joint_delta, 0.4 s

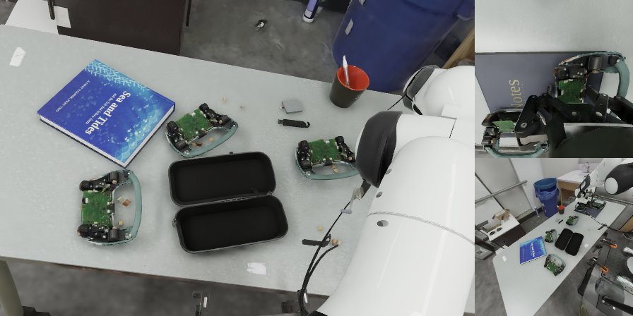R joints -28 72 -23 -63 23 136 45, 553 -550 20, 2 -13 -99, 99 -11 3, 82. Camera 10 199 888, 52 -23 -82, -13 -97 18

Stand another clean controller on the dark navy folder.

R516443493451494488497501
